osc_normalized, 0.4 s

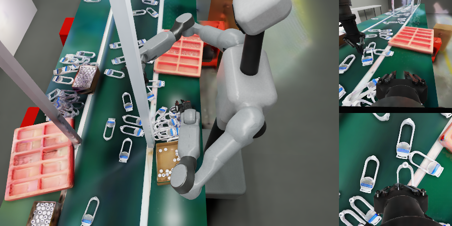R 504 -229 66, -1 0 -100, -82 -57 1, 5. L 269 -142 108, 21 -79 -58, -97 -26 0, 27. Camera 306 632 1272, 1 -51 -86, -100 -3 0

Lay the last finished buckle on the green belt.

[0.258, 0.110, -0.110, -0.005, 0.000, -0.214, 1.00, 0.000, 0.000, 0.000, 0.000, 0.000, 0.000, 0.38]
